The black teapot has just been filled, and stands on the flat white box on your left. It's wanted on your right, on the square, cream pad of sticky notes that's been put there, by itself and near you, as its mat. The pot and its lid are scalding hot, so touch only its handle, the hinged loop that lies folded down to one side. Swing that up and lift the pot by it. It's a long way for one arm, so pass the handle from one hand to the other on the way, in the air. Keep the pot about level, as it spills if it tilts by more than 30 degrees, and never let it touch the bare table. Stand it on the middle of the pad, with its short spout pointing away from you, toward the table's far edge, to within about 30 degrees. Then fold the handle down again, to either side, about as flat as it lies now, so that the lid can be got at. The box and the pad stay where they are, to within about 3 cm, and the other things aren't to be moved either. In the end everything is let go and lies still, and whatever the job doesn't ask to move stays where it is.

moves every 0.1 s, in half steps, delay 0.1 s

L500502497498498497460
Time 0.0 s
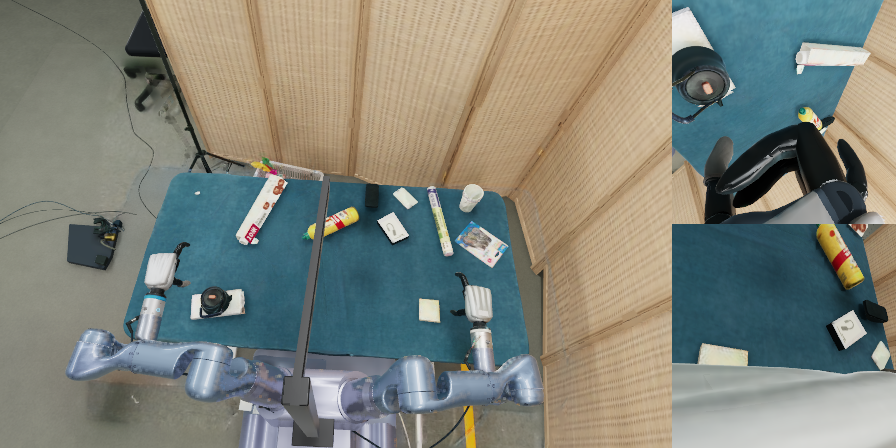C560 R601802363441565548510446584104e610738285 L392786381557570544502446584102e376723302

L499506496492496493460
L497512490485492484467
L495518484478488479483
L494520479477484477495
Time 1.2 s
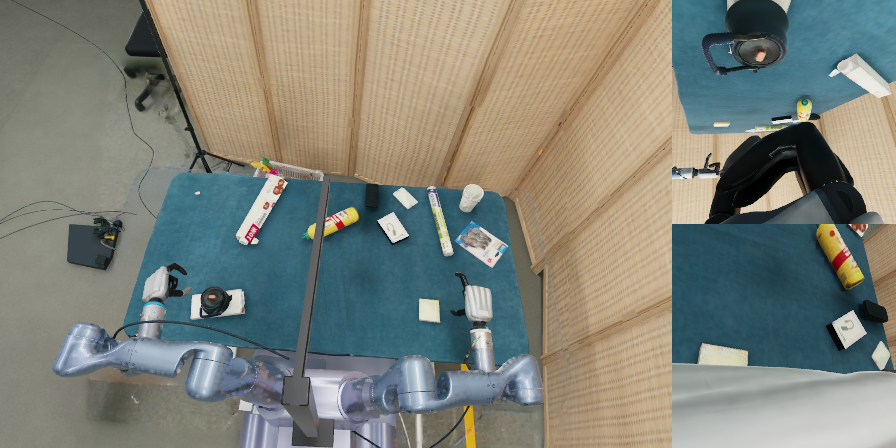C560 R601802363441565548510446584104e610738285 L391796370574555539459491591043e377710302

L494522474480480478500
L493522475481478477500
L492522473481476477500
L493522472481476477500
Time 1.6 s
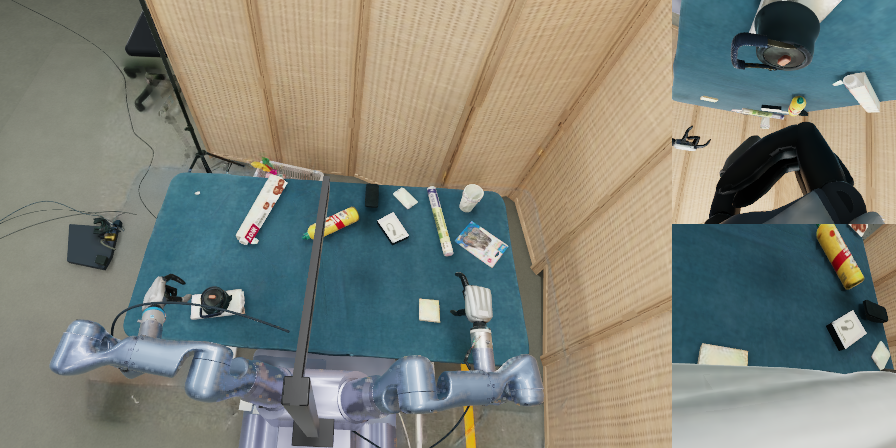C560 R601802363441565548510446584104e610738285 L390801365577547544446512583043e378706302

L494520474481476477500
L496522473483476478500
L497522474483474478500
L497522474484474477500
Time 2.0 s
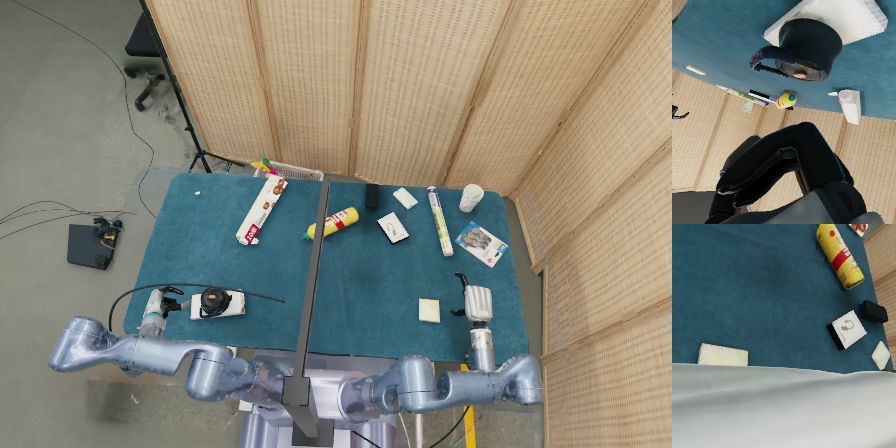C560 R601802363441565548510446584104e610738285 L389806359575540552435532569043e379703302

L496520475485474478500
L499520476484472480500
L500518477485472478500
L500520477487470480500
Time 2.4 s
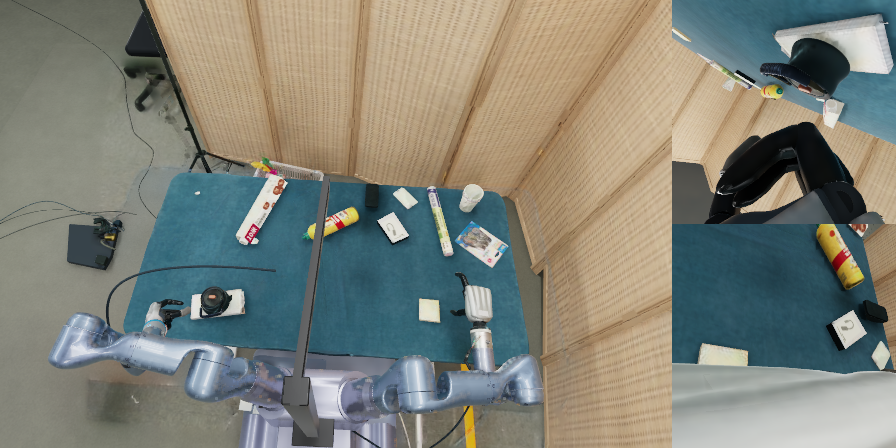C560 R601802363441565548510446584104e610738285 L388810354570534563430550551043e380701304

L500520477485470481500
L504518479487470480500
L502518480488470482500
L505518483488468482500
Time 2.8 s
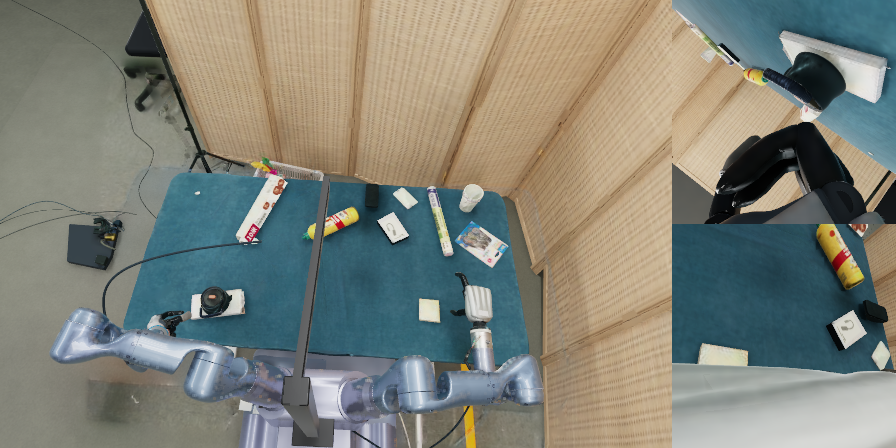C560 R601802363441565548510446584104e610738285 L388814350559531574429564530043e381700306

L508518484488468482500
L510518484488468484500
L509518485488468484500
L513516490490466485500
